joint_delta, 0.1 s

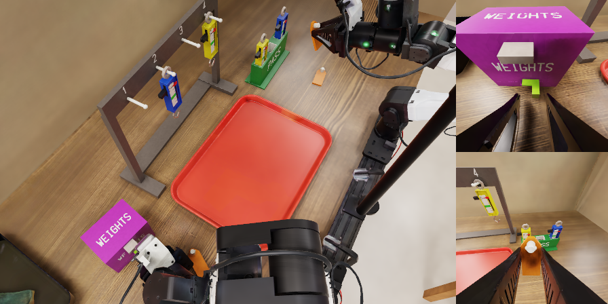R joints -5 29 28 -19 2 0, 263 -277 247, 93 -12 -34, -12 -99 1, 29. L joints 30 108 24 46 32 23, 354 351 29, 85 -13 -51, -15 -99 0, 39. Camera 110 415 794, 26 -44 -86, -86 -51 0

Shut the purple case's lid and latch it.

R500500500500500500490 L517458481474523519501
